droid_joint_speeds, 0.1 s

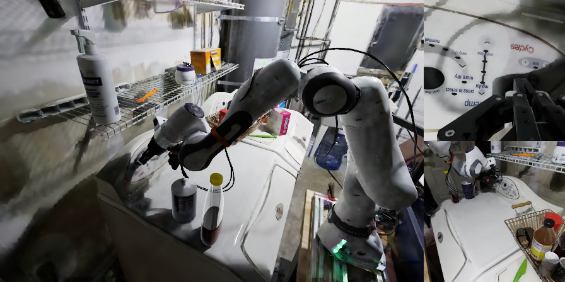R joints 13 30 -1 -106 -7 178 8, 776 179 108, 65 14 -75, -21 98 0, 0. Camera 260 658 619, 34 -78 -52, -90 -43 5

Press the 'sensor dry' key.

[0.01, -0.01, -0.01, -0.01, 0.00, 0.00, 0.01, 1.00]
